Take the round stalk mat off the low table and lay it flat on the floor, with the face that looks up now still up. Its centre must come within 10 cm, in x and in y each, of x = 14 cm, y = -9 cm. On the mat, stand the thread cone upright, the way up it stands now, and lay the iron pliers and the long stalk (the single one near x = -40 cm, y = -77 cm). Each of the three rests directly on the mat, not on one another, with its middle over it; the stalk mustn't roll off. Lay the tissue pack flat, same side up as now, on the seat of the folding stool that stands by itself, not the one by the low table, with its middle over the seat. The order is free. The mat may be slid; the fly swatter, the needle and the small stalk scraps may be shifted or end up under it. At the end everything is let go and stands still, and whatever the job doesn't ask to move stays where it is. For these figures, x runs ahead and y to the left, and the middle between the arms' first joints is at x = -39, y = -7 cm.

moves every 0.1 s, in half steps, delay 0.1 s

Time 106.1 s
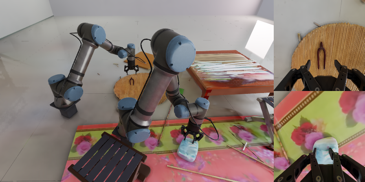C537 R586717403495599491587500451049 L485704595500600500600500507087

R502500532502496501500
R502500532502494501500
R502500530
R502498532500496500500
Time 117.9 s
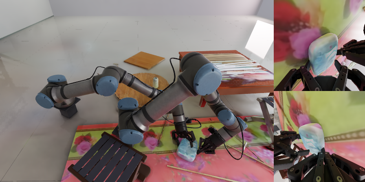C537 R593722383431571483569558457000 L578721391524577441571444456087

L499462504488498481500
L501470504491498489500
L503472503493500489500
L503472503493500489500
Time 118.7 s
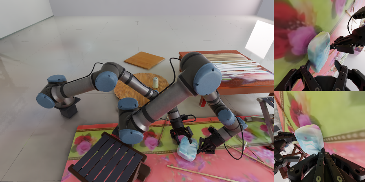C537 R593721384431571484569558457000 L577713391535567434562431462087

L504474501495500490500
L506476502495500490500
L506476502494500492500
L506476500496500492500
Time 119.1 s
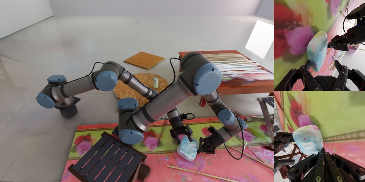C537 R594721384431571484569558457000 L577710391539562432558426465087

L504482501498500495500
L504484501498500495500
L502486501496500494500
L503488503
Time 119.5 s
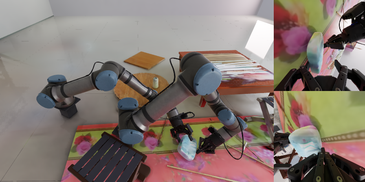C537 R593721384431570484569558457000 L578707391541560431555424466087

L503490503498498495500
L503494503
L502494501497500497500
L502496501
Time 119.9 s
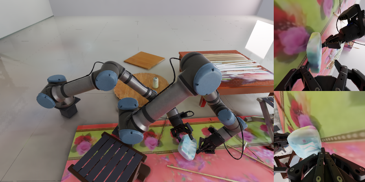C537 R593721384431571484569558457000 L578706391543558430553422468087

L502494501497500497500
L503494503
L501494503499500496500
L501496503
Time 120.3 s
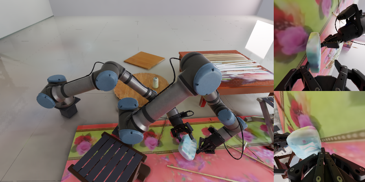C537 R593721384431571484569558457000 L579705391543556429552420469087

L503494503499500497500
L504492501497500497500
L504492501
L502494501497500497500
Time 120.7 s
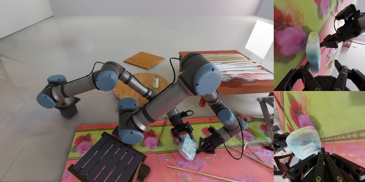C537 R593721384431571484569558457000 L579704390544554429550419469087

L503496503
L503498503
L501500504
hold
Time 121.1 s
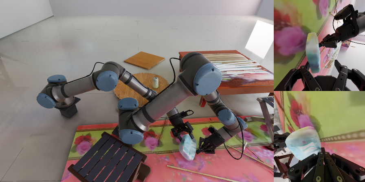C537 R593721384431571484569558457000 L579703390545553428549418470087

hold
L501496503
hold
hold
hold
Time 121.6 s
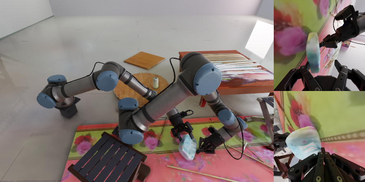C537 R593721384431571484569558457000 L579703391545553428549418470087

L502506501500500500486
L503514503500500500486
L503520503500500500471
L499524504500500500484
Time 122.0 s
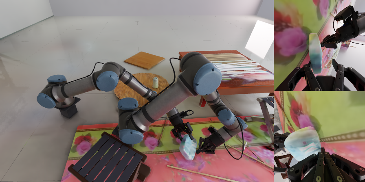C537 R593721384431571484569558457000 L580705391545553428549418470073

R501500498 L494522506500500500470
R503500497 L490520511500500500484
R506500496 L488520511500500500460
R508498494 L489516509500500500460
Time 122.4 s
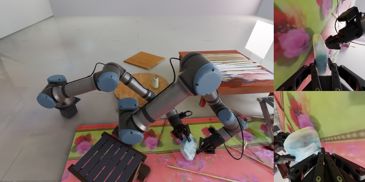C537 R594721383431571484569558457000 L579707392545553428549418470043

R511496493 L492510504500500500460
R513492494 L496508501501500503468
R513486494 L495494502501500503468
R511482491 L492482504502500501468
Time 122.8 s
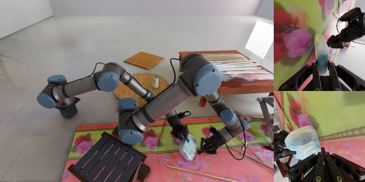C537 R595720382431570484569558457000 L577708393545553428549418470032

R513478492 L490472505
R515476493 L491468507
R512478496 L491476507
R510476495501498498540 L490476505
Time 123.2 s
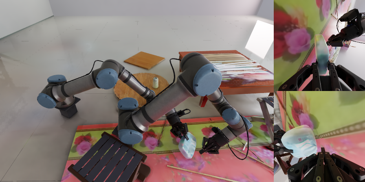C537 R597717381431570484569558457000 L576704394545554429549418469032

R510472495501498498540 L490474505
R511468493501500498540 L490468505
R511468493500500500540 L491470507
R510474495500500500534 L492476506
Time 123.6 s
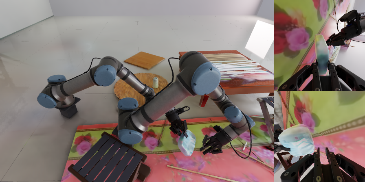C537 R599713380431571483570558457031 L574699395545554429549418469032

R507484498500500500523 L495488502
R504494499501500498511
R502496501
hold
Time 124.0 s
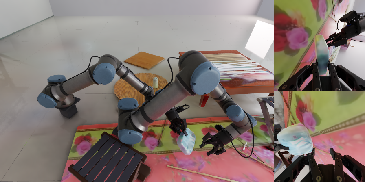C537 R600710380431571483570558457059 L573696396545554429549418469032

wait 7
L501492504
L498466512501496498490
L494424523503492492490
L489382538504488489490
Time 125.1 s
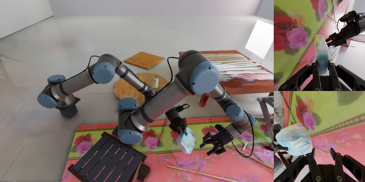C537 R600710380431571483570558458059 L573691397547553430548418470032

L479350550507484486490
L465326560508482484490
L448310565508478482490
L432300569507476479490
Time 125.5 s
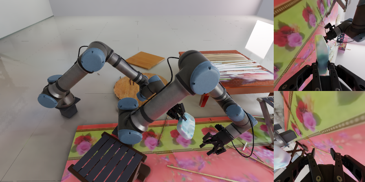C537 R600710380431571483570558458059 L568666405558552437544415471032

L412298571508474477490
L392304573506474477490
L376316571506474477490
L364334567506472477490
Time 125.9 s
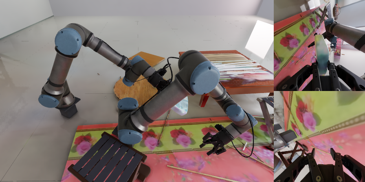C537 R600710380431571483570558458059 L548626419575544451536410474032

L360354562504472476490
L360376557503474478490
L368398552501478479490
L380420541502480482490
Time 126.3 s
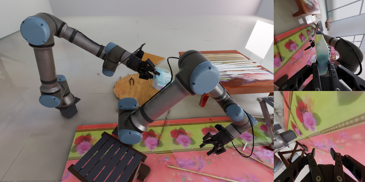C537 R600710380431571483570558458059 L522602430588533466527406477032

L400440533501484485490
L422460524501488490490
L452476517500492494490
L480490508
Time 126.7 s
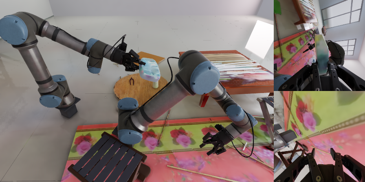C537 R600710380431571483570558458059 L507594434592527473521405478032

L496496505
hold
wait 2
L495488477499506496490
L484454412501520485490
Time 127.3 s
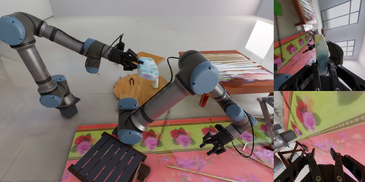C537 R600710380431571483570558458059 L507593434593526473521405479032

L462410324499538472490
L424374254497552461490
L381358220492562455490
L411408317493540470490
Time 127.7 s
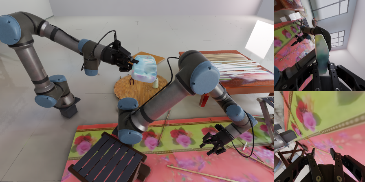C537 R600710380431571483570558458059 L494573395584505447492403478032

L391412327493540472490
L366410331490542469490
L380422352492538474490
L402446398492528480490
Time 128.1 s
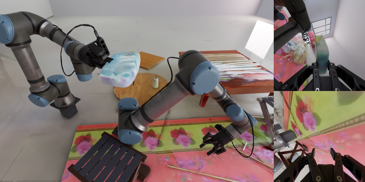C537 R600710380431571483570558458059 L475558367569489429472405487032

L432464434496518488490
L441470446495516490490
L487494489
hold
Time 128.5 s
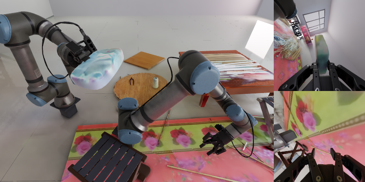C537 R600710380431571483570558458059 L463552356560482422464407494032

hold
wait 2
L507520492500498506490
L519568470500496519490
L532642439501492539490
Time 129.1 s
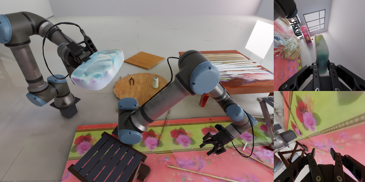C537 R600710380431571483570558458059 L464554355561483422466406494032

L531714416503488552490
L514768403509482560490
L487796409515478560490
L459798422522478554490
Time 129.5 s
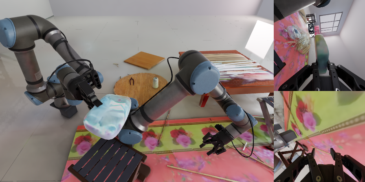C537 R600710380431571483570558458059 L469593340569507428498401489032

L442772446523480544490
L439720468520484532490
L454640486514488520490
L477562494506494506490
